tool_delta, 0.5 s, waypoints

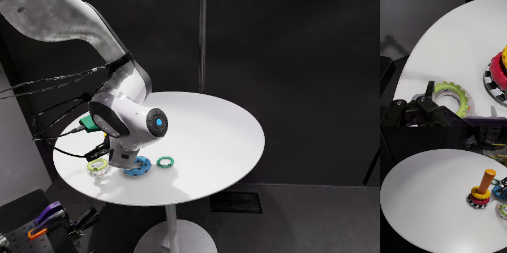R -306 438 617, -67 56 49, 58 -2 82, 88. Camera 518, -1 50 87, 100 1 0

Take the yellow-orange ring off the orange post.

R532602520503498502500
